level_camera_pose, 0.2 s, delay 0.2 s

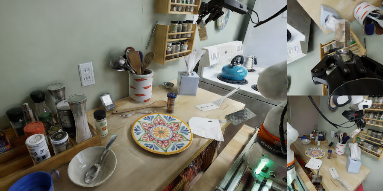R 316 25 938, -35 79 51, -93 -21 -30, 43. Camera 467, 2 46 89, 100 -3 0
R579506484465579551407479470043

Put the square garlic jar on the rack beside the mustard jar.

R570495493491569572401490496003
